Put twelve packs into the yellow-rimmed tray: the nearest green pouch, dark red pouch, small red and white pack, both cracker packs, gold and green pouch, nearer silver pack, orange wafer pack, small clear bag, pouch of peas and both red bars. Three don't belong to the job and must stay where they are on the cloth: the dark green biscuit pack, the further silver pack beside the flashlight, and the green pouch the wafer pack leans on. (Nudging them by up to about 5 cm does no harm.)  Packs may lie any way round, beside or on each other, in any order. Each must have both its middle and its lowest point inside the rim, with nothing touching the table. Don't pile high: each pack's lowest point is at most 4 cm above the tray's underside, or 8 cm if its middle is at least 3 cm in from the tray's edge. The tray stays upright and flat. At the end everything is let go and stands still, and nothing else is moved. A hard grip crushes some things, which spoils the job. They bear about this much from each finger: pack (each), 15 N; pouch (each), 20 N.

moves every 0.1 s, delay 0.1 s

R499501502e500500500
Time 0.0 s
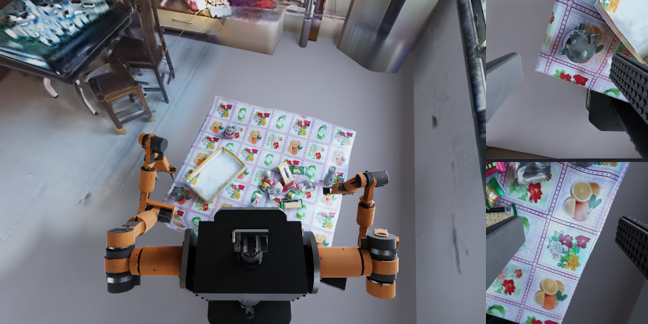C561 R593808374500597526600500499073e614791314 L391805393499600498600501501072e387778342

R495504508502499500500e499501499
R491506516503497500500e499502498
R487509522504496500500e498502498
R483512528506496500500e498502497
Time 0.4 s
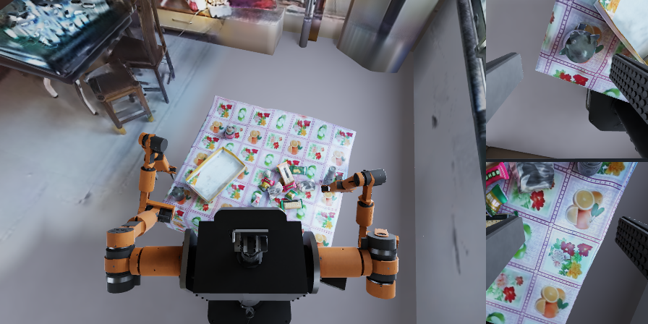C561 R591810381499595530600500502073e614791314 L391805393499600498600501501072e387778342

R479514533507495500500e498503496
R476516536508494500500e498503497
R472518537509493501500e499503496
R469519537509493501500e499503496
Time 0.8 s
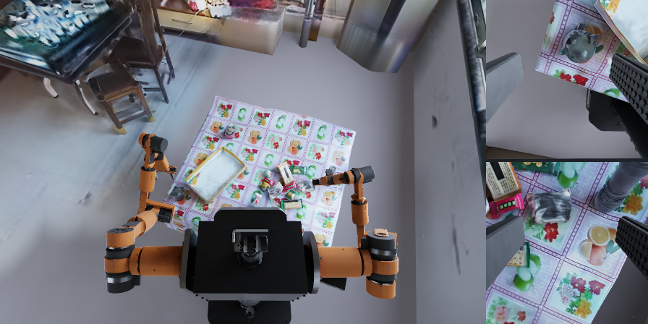C561 R581816397495591541599501510073e613791313 L391805393499600498600501501072e387778342

R467521536509493501500e498503497
R465522535510493501500e498503496
R465523531510493502500e499503496
R465523527509493502500e499502497
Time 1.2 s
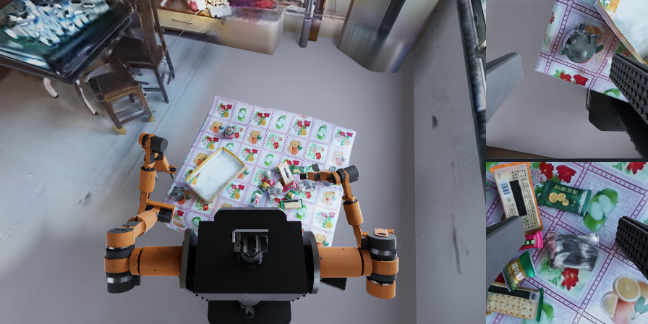C561 R567824412488584553598501520073e613792311 L391805393499600498600501501072e387778342

R466523523508494501500e499502498
R468521520508494501500e499502498
R470520516508494502500e499502496
R474518512507494502500e500502496
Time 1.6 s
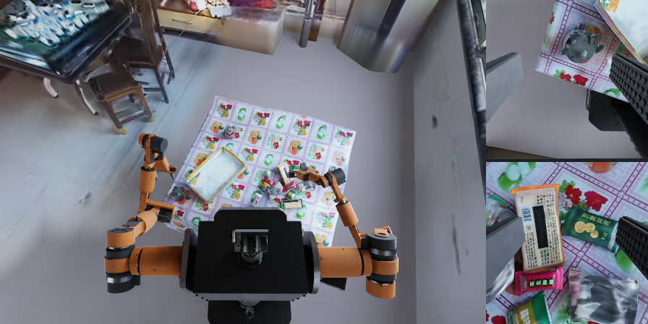C561 R554833422481576562596501529073e613793311 L391805393499600498600501501072e387778342

R477516508506495501500e500502497
R481513505505496500500e499501498
R486510502504497500500e499501498
R492507501e500501498
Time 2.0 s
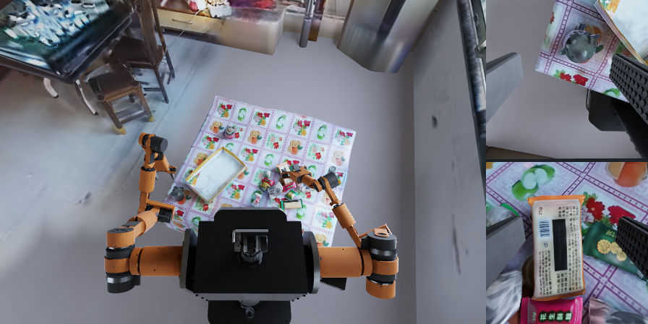C561 R546838425476571566594500534073e613793310 L391805393499600498600501501072e387778342

R496504499e499501499
R498502498
R498501498
R498501499
R498502499
R499501499
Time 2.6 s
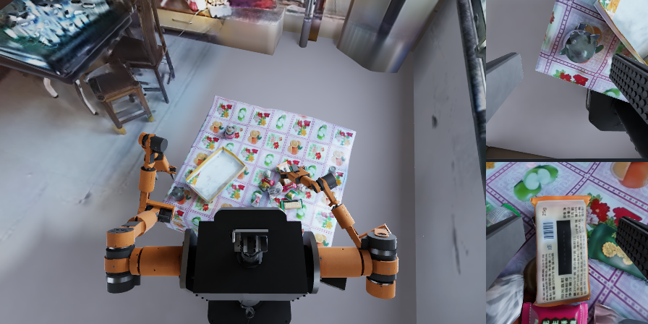C561 R546839425476571566594500534073e613793310 L391805393499600498600501501072e387778342

hold
hold
R498506498e501501497
R496518495500499500500e500502493
R497520495e500503492
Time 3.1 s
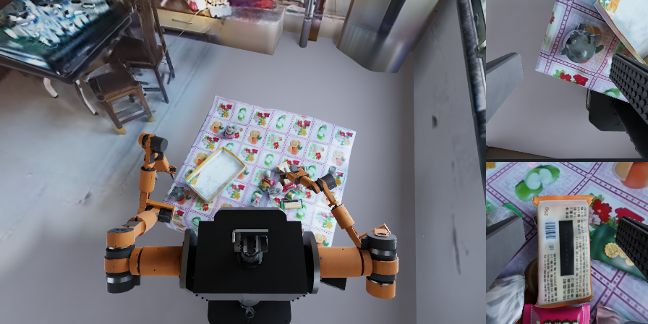C561 R545843424476571566594500535073e613794309 L391805393499600498600501501072e387778342

R499511497e500502495
R500503499
hold
hold
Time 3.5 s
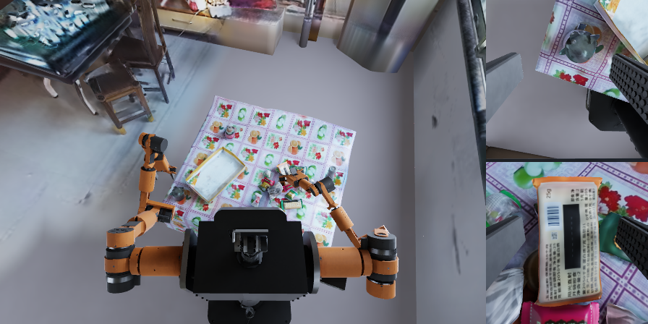C561 R544844423475571566594500535073e613794308 L391805393499600498600501501072e387778342

hold
R500506500500499500495
R500512499500499500495
R500513499500499500495
R499511499500499500495
R499508500500500501495
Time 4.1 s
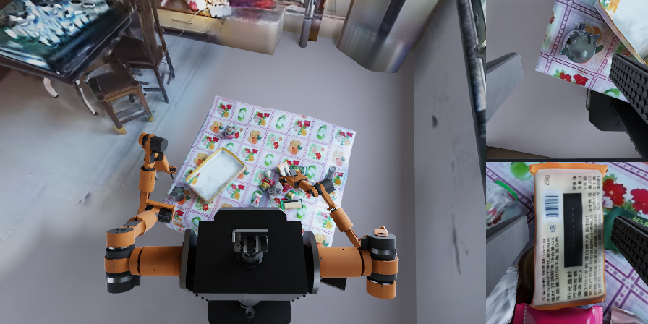C561 R544849423475571566593500536068e613794307 L391805393499600498600501501072e387778342

R500504500500500500495
R500501500500500500495
R500500500500500500495
R500500500500500500495
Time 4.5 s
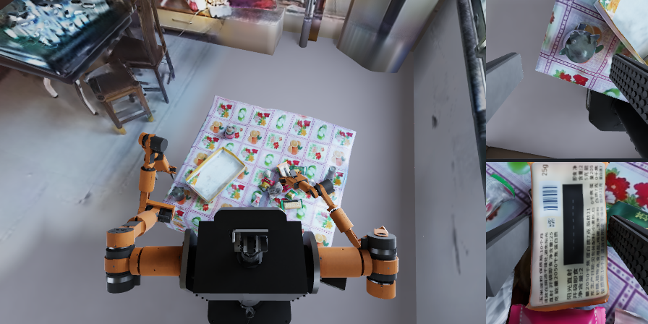C561 R544850423474571566593500536059e613795307 L391805393499600498600501501072e387778342

R500500500500500500495
R500500500500500500495
R500500500500500500495
R500500500500500500495
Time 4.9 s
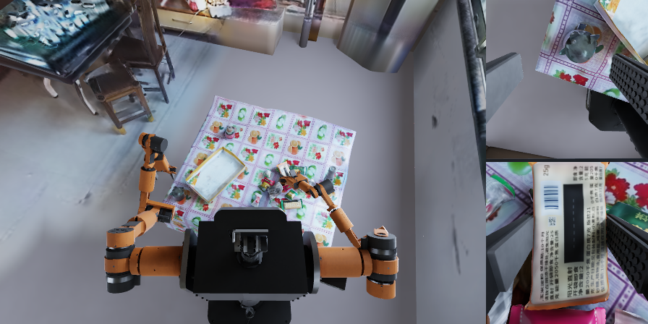C561 R544850423474570566593500536054e613795307 L391805393499600498600501501072e387778342

hold
hold
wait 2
R500500500500500500495
R500500500500500500508
